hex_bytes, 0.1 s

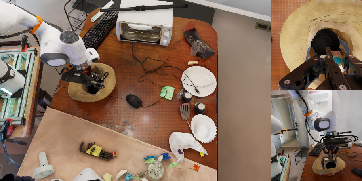R -251 899 486, 1 100 -2, -98 1 21, 19. Camera 1078, 0 90 43, 100 0 0

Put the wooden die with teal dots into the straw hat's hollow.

8068008B0800800800FFF
